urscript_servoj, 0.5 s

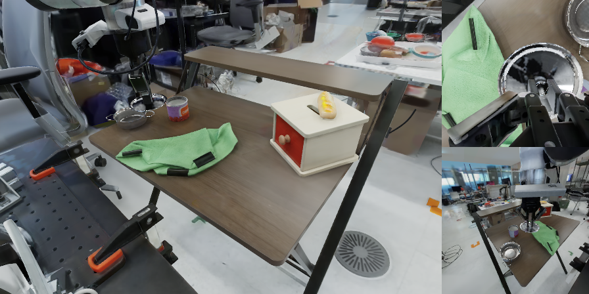R joints 6 34 14 -119 -17 152 68, 549 213 118, 1 1 -100, 57 82 2, 17. Camera 275 -385 393, 53 62 -58, 73 -68 -6
servoj([0.1123, 0.5900, 0.2373, -2.0683, -0.2981, 2.6559, 1.1865])
rq_move(205)

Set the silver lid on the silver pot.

servoj([0.2088, 0.6358, 0.2263, -1.9807, -0.2844, 2.5903, 1.2986])
rq_move(255)
